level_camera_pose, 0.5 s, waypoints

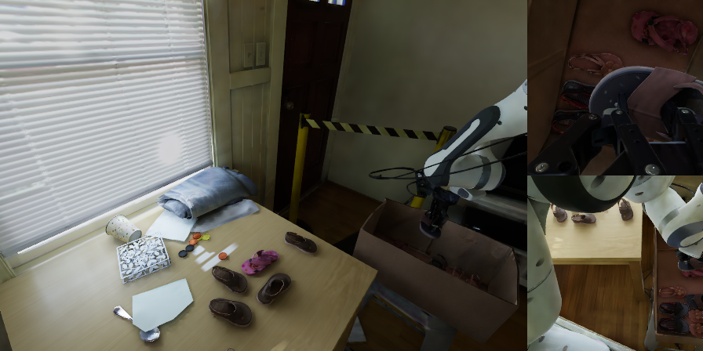R 627 613 698, 0 100 0, 41 0 91, 35. Camera 754, 2 52 85, 100 -3 0
R657653425500600500541500591035

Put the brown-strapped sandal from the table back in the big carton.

R664670432500600499547501588000
